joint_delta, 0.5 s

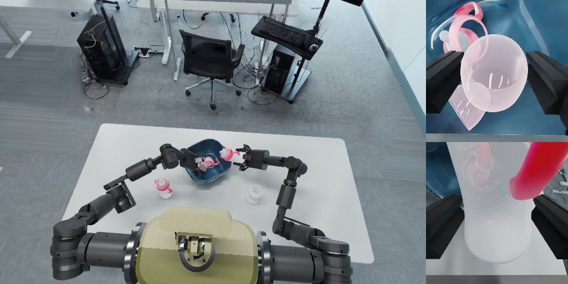R joints -71 95 105 -95 37 93 -98, 546 -133 153, 39 66 -64, 90 -13 42, 64. L joints -126 -90 150 -83 -34 73 22, 507 54 81, 20 -43 -88, -98 -16 -14, 58. Camera -80 -42 1289, 53 3 -85, 7 -100 1

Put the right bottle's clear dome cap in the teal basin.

R501498504500503498499459 L506492503518511484504497
